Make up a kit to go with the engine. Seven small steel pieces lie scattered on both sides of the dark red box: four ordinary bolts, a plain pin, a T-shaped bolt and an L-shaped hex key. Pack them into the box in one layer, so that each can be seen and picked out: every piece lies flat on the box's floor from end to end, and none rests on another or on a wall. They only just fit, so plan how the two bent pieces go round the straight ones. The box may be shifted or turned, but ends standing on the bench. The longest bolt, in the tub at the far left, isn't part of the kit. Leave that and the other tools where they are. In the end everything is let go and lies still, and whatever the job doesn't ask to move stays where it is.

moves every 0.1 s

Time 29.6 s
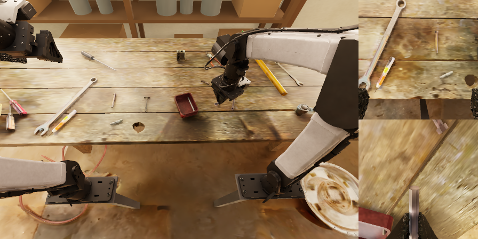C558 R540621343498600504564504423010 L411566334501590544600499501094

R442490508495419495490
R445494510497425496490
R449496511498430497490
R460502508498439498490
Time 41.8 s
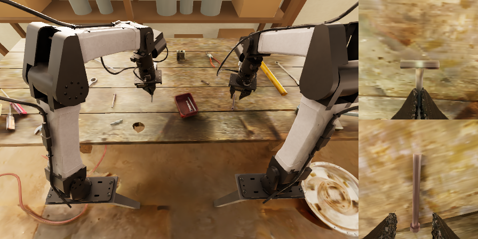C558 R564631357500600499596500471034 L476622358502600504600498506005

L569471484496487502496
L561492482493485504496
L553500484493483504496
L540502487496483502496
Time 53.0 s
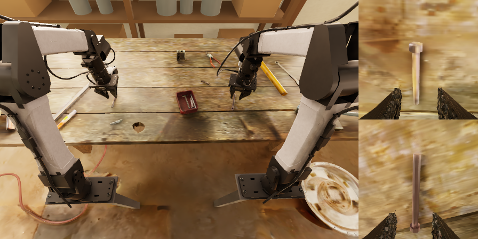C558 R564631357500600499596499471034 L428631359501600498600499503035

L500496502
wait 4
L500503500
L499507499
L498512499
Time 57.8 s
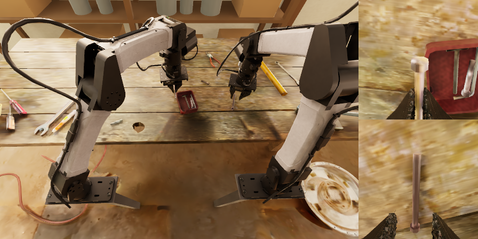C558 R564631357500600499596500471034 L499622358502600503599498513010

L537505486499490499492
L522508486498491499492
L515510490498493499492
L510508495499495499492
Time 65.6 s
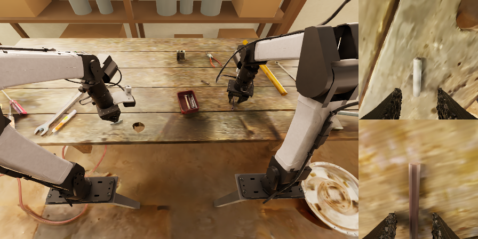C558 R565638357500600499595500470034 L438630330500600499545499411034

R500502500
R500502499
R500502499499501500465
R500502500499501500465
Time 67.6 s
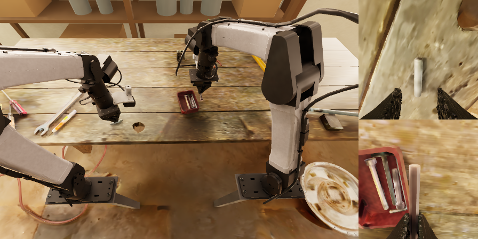C558 R522622357498600500599502511010 L437630330500600500544500410034

R452496486498486498491
R460497488499488498491
R476502489499492498491
R485504492499494498491
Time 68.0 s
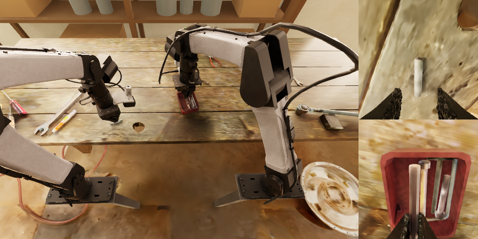C558 R509627354500600498598501521010 L437630330500600500544500410034

R493500494500496499491
R496497497
R496493498502498500491
R496492497
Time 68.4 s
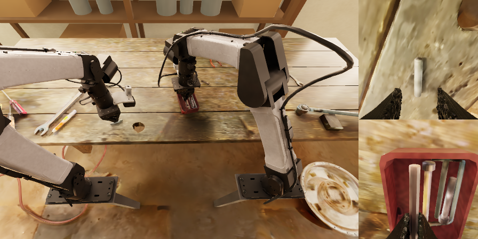C558 R509629354500600498598500522010 L437630330500600500544500410034

R496491497
R497491497
R497491497
R497491497
R497491497
R498491498
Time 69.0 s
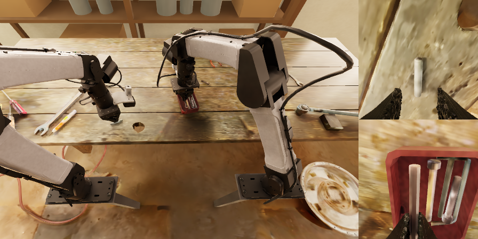C558 R507629353500600498597500523010 L437630330500600500544500410034

R500491500
R502491501
R502492501
R501492501
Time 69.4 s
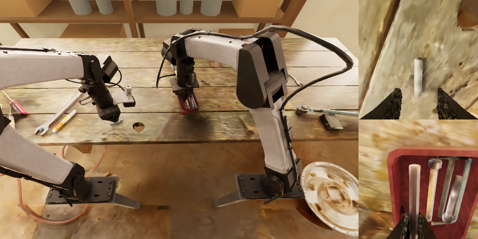C558 R507629353501600498597499524010 L437630330500600500545500410034

R501492501
R501492501
R501494500
R501495500
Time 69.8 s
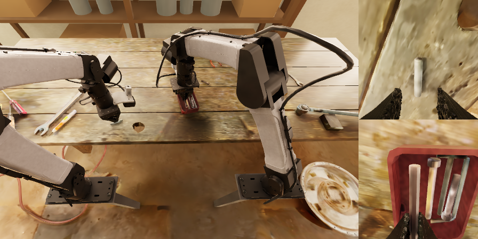C558 R508628353502600498597499524010 L437630330500600500545500410034

R500495500
R500495501
R499497500
hold
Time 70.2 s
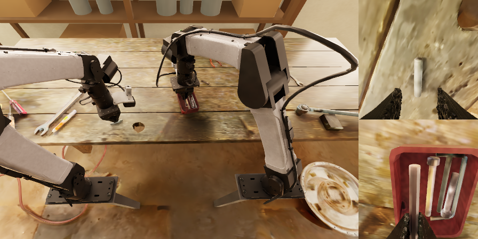C558 R507627353501600499597499524010 L437630330500600500545500410034

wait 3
R500505500
R500508500
R500514500
R500519500
R500519500
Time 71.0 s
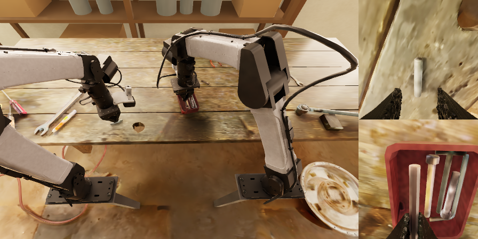C558 R508629352502600498597499524010 L437630330500600500545500410034

R498518502
R497517503
R497517503
R497516503
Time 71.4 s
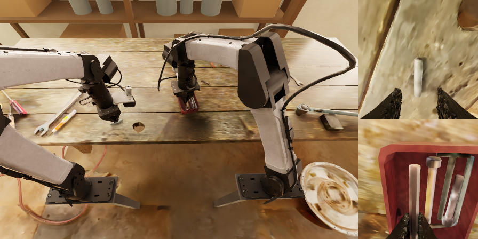C558 R508631352502600498597499524010 L437630330500600500545500410034

R497517503
R497518503
R497519503
R498519502
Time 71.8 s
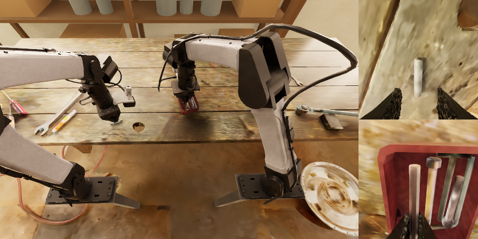C558 R508632352501600498597499524010 L437630330500600500545500410035

R498519502
R498519502
R498519502
R498519502
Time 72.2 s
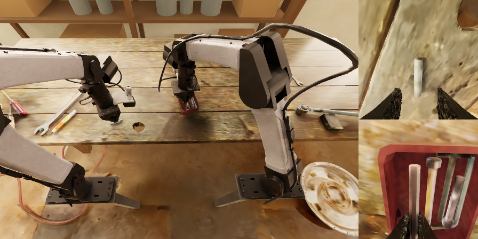C558 R508631352501600499597499524010 L437630330500600500545500410035

R498519502
R498519502
R498519502
R498517502
R498515502
R498511502
R498506502
R498502502
R497497503
R497494503
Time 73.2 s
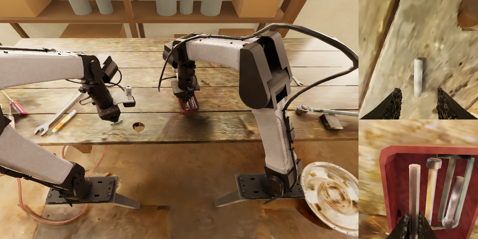C558 R508631353500600500597500524010 L437630330500600500545500410035

R497492503
R499493500
R501495499
R502498498497501498491
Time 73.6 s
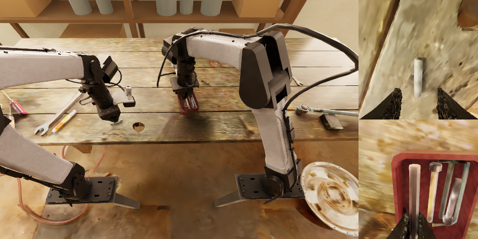C558 R507628354499600501597501524010 L437630330500600500545500410035

R502501497497501498491
R501503497497500498491
R501505497497500498491
R501505498
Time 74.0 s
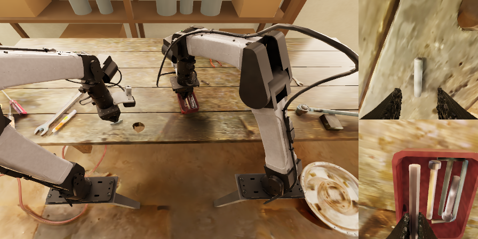C558 R507627354499600501597500524010 L437630330500600500545500410035

R501505498
R501506498
R501508498
R501508498
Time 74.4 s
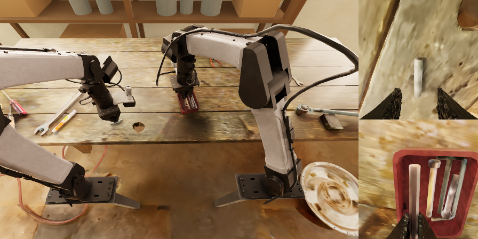C558 R507626354500600500597500524010 L437630330500600500545500410035

R501508498
R500504499
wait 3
R501502499
R502504499
R502510499
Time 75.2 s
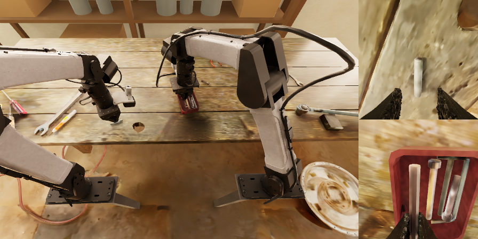C558 R507628353501600499597499524010 L437630330500600500545500410035

R501515498
R500514499
R498513502
R497513504502500502491
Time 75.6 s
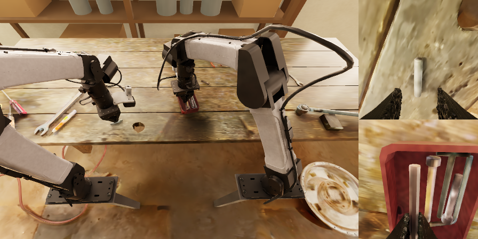C558 R508631352502600497597498524010 L437630330500600500545500410035

R497515503
R497515502
R497515502
R498518502
R499519502
R499519502
R498519501
R498518501
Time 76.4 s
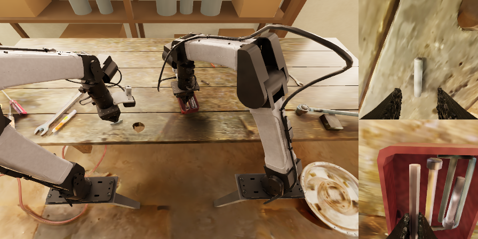C558 R508632352502600497597499524010 L437630330500600500545500410035

R498518501
R499518502
R498518502
R498518502
R498518501
R498516502
R499514502
R499510502
R498505502
R498500501
R497496502
R497492503
R497489503
R498489503
R499491501
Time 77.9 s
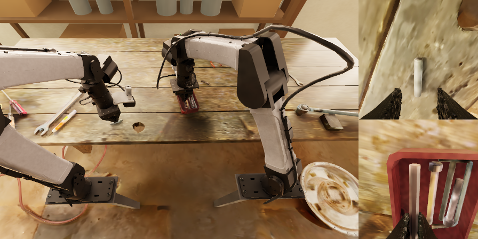C558 R507629354501600499597500524010 L437630330500600500545500410035

R500494499
R501497499
hold
hold
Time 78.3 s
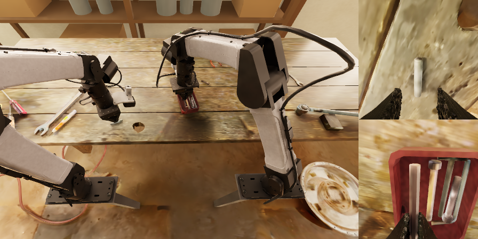C558 R507628353501600499597499524010 L437630330500600500545500410035

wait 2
R501501499
R502502499
R502508499
R502513499
R501514499
R499514502
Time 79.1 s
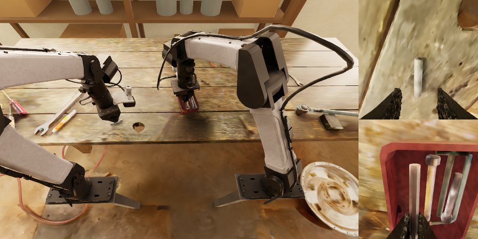C558 R508630352502600497597498524010 L437630330500600500545500410035

R498513504502500502491
R498515503
R498515503
R497514504
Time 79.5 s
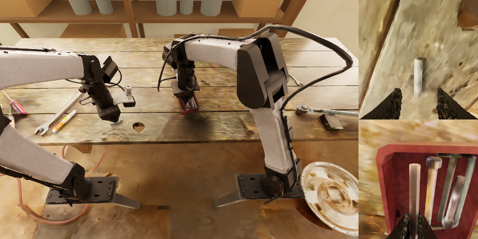C558 R508632352502600497597498524010 L437630330500600500545500410035

R498517503
R498518503
R498518503
R498518503
R498518503
R498518503
R498517503
R498517503
R498517503
R498517503
R498512503499500501491
R498507504497500501491
R498504505495500500491
R497501506494500500491
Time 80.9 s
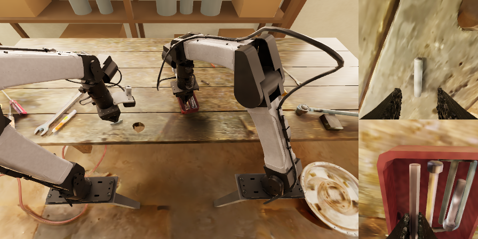C558 R508633353503600495597499523010 L437630330500600500545500410035

R499501503494500500491
R502498497493499499491
R503498497495499500491
R503499497496499500491
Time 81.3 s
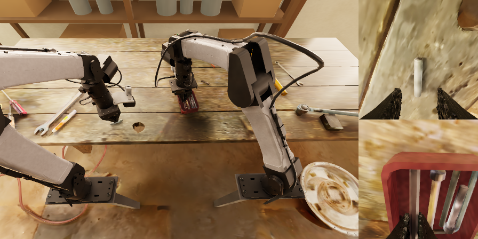C558 R507632354503600492597499523010 L437630330500600500545500410035

R503500497497499500491
R502500498
hold
hold
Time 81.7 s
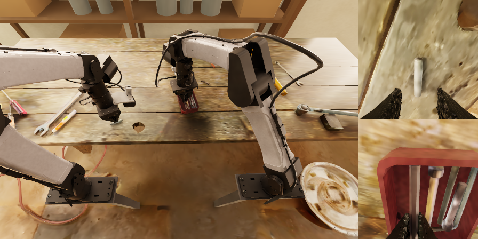C558 R508632354504599490597499524010 L437630330500600500545500410035

hold
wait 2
R499504501
R498507502501502500491
R497508502
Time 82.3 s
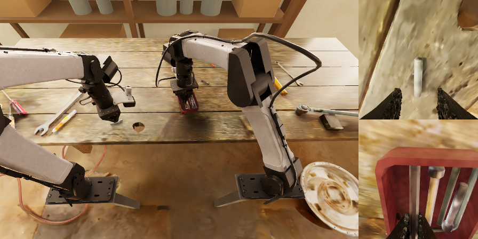C558 R508633353504599489597499524010 L437630330500600500545500410035

R497510502503502501491
R497511502505502502491
R498511502508502502491
R497505502511502503491
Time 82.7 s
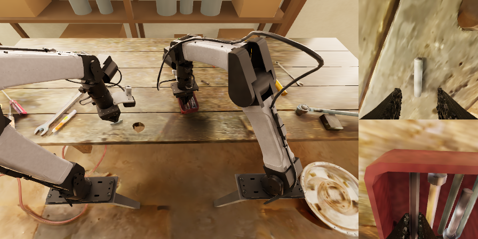C558 R508636353503599490597500524010 L437630330500600500545500410035

R497504502510502503491
R498503502509502502491
R498502502507502501491
R499502502506502500491
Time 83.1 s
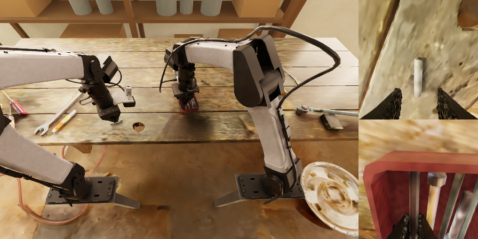C558 R508636353500600494597501523010 L437630330500600500545500410035

R498501502505501499491
R499501501505501499491
R499501502505501499491
R499501501504501500491
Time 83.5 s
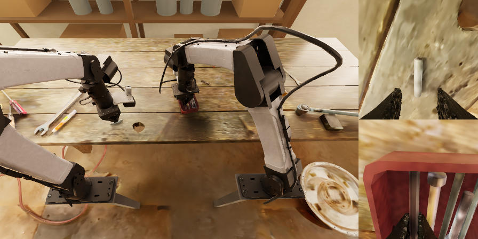C558 R508637353500600496597500523010 L437630330500600500545500410035

R499500501503501500491
hold
hold
hold
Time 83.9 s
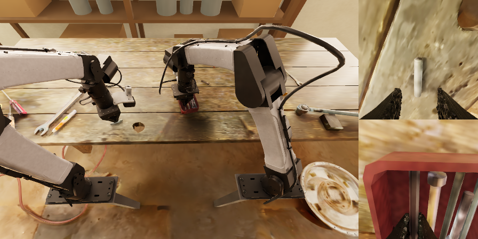C558 R508637353501600498597500522010 L437630330500600500545500410035

hold
hold
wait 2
R501499501
R502498502
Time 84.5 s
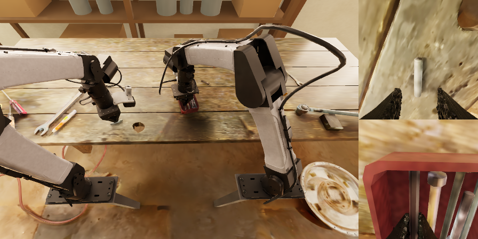C558 R508637353501600498598500522010 L437630330500600500545500410035

R504498502
R506497503
R507497502
R507497502
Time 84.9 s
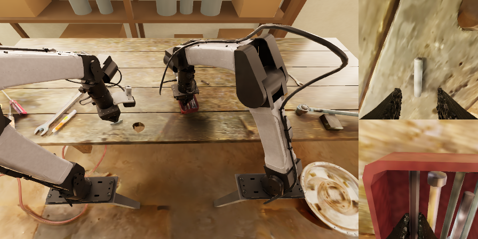C558 R508637353500600499598500522010 L437630330500600500545500410035

R507496502
R508496502
R508496502500500499514
R508496502500500499505
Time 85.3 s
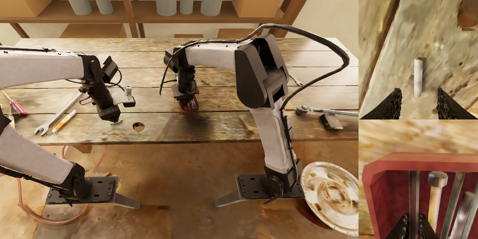C558 R508637353500600499598500522015 L437630330500600500545500410035

R507496502
R507496502
R507496502
R506496501
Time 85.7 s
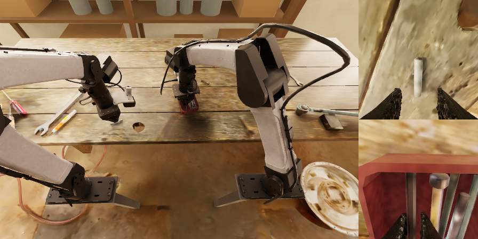C558 R509637354500600499598500522015 L437630330500600500545500410035

R504496500
R503493499
R503490499
R504485499
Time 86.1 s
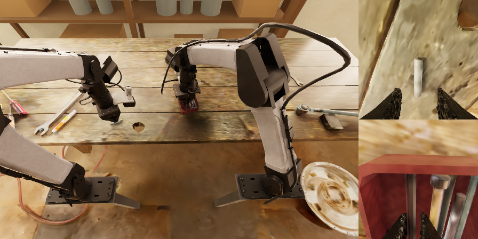C558 R510637354500600499598500522015 L437630330500600500545500410035

R505479500
R503470500
R501462501
R505453511501493501500
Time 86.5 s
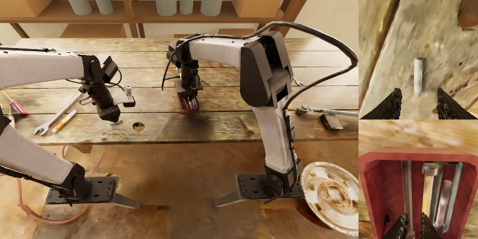C558 R512631354502600498597499522014 L437630330500600500545500410035

R509448518502485501500
R521459532502476500500
R532476540501469498500
R538499544500464496520
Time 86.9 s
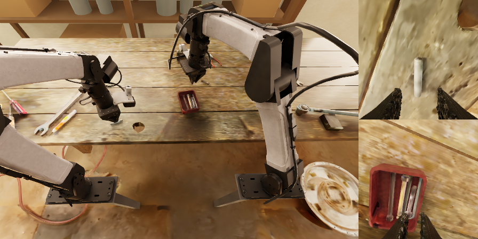C558 R519614368498600507592499540019 L437630330500600500545500410035

R539518547498460495520
R533531542498460495511
R525533539499460497500
R516533532501463498500
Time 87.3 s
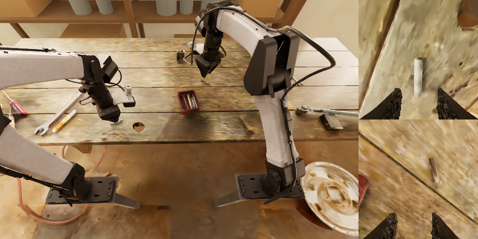C558 R533619381500600507574495567034 L437630330500600500545500410035

R508532530502466500500
R500534524502471501500
R494535521501475502500
R490531516501482503500
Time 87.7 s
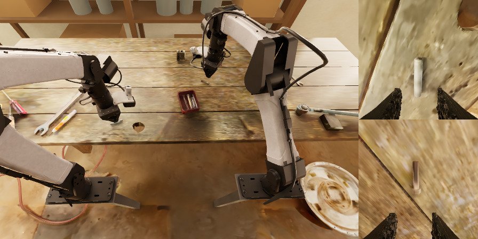C558 R538624386501600508554493584034 L437630330500600500545500410035

R488528512500487503500
R488523509500492503500
R488522507499495503500
R489522506499497503500
